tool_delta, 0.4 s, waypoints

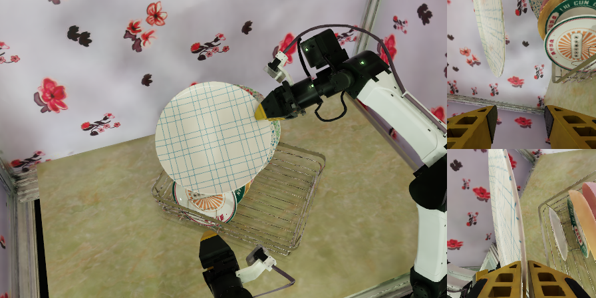R 80 607 661, -86 50 -9, 35 72 61, 3. L -24 728 422, -31 -2 95, 17 98 7, 44. Camera 964, 0 73 68, 100 0 0

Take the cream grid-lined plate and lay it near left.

R474510548505486514497 L514484501501503502499
